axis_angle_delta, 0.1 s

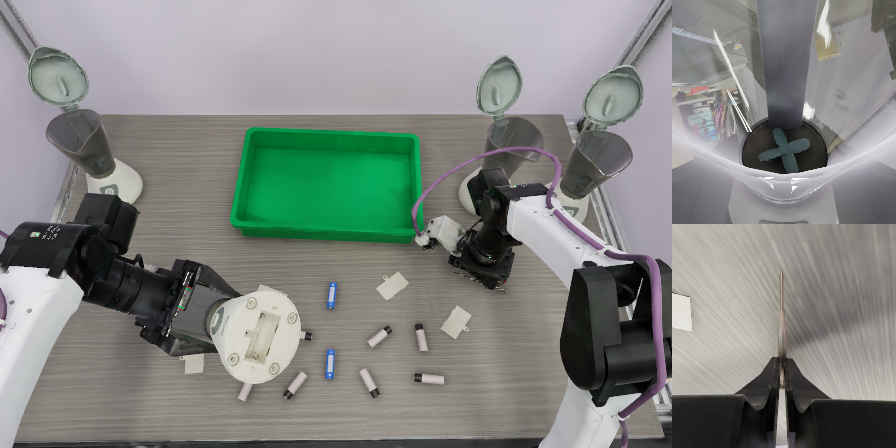R 349 -285 28, -1 5 -100, 92 -39 -3, 5. L 202 144 243, -4 -71 -70, 90 -32 28, 62. Camera -3 7 850, 50 -1 -86, -1 -100 1

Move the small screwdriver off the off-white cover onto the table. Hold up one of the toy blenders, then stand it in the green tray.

right rotation: -0.12 0.98 0.18 0.1; gripper: 0.0
left position: -0.1 -0.1 0.2; rotation: -0.98 0.19 0.10 0.6; gripper: 2.1
